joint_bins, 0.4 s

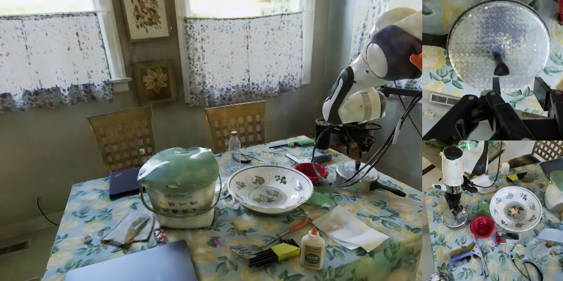R joints -16 32 -38 -111 14 148 41, 396 -549 143, -2 -28 -96, 99 -14 2, 44. Camera 160 554 629, 64 -68 -37, -75 -66 -7

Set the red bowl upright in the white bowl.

90 107 180 99 207 164 72 129
